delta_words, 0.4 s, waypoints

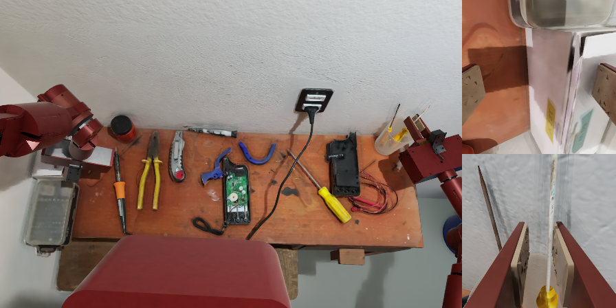R 443 771 361, -31 9 95, 95 8 30, 14. L -391 829 268, -47 88 6, -88 -47 4, 72. Camera 912, 0 94 34, 100 0 0

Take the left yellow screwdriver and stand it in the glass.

R right 6 up 4 near 16 tipaway 0 close 1 L down 3 tipaway 1 open 1
